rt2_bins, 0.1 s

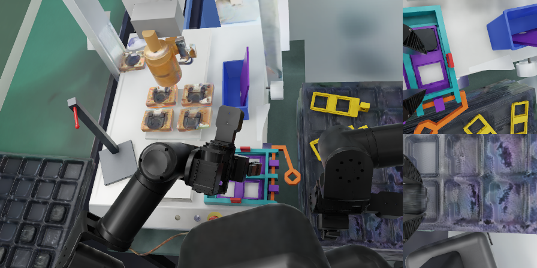R 231 -204 -20, 8 1 -100, -94 34 -7, 42. L 401 -61 70, 33 -33 -89, -58 -81 8, 49. Camera -1 -9 967, 50 3 -86, -25 -95 -18

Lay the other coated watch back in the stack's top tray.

0 128 128 128 128 128 128 255 133 131 127 133 135 136 124
